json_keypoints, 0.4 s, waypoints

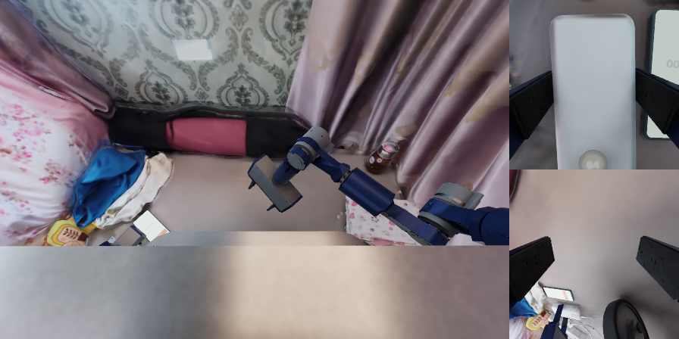R 442 -18 173, 14 24 -96, -71 -65 -27, 85. L 298 443 34, 20 27 -94, 80 -60 0, 73. Base. Camera 118 0 901, 50 1 -86, 0 -100 -1
{"right": {"points": [424.6, -46.2, 287.9, 479.2, 16.4, 186.6, 404.0, -51.7, 158.6]}, "left": {"points": [274.0, 411.2, 147.1, 335.5, 415.4, 34.1, 261.0, 471.0, 33.9]}, "base": [0.0, 0.0, 0.000]}

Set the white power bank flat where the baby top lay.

{"right": {"points": [424.7, -45.9, 288.0, 479.5, 16.9, 186.8, 403.8, -51.7, 158.6]}, "left": {"points": [274.7, 412.9, 197.7, 330.6, 422.0, 85.0, 267.9, 468.6, 84.7]}}
